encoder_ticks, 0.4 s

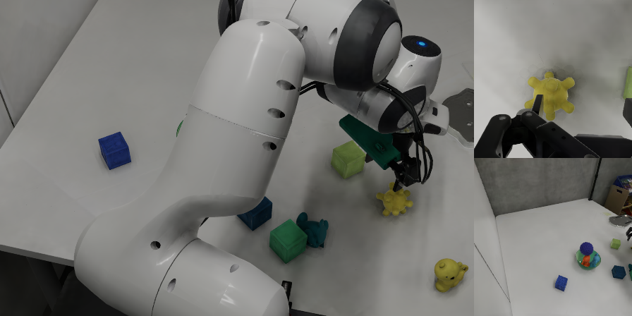R joints -16 45 -9 -108 12 150 15, 554 -255 86, -3 1 -100, 73 69 -1, 88. Camera -326 -140 1115, 63 14 -76, 22 -98 0
1868,2557,1949,818,2186,3752,2217,88

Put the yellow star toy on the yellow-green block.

1850,2521,1949,757,2190,3792,2189,88
